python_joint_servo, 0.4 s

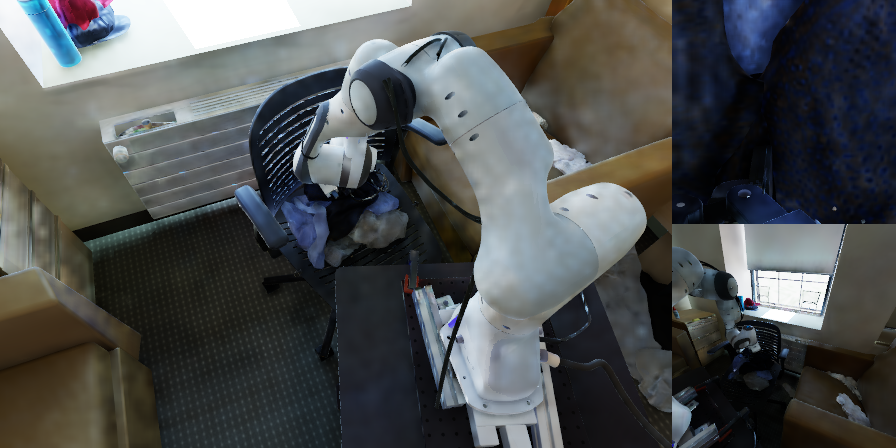R joints 29 65 2 -103 37 184 52, 558 270 100, 22 12 -97, 84 48 25, 76. Camera -266 313 1147, 54 -3 -84, -6 -100 0
arm.servo_j([0.506, 1.137, 0.041, -1.793, 0.642, 3.213, 0.900])
arm.gripper.move(0.076)

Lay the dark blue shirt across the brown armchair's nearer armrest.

arm.servo_j([0.469, 1.235, 0.074, -1.710, 0.616, 3.234, 0.874])
arm.gripper.move(0.072)
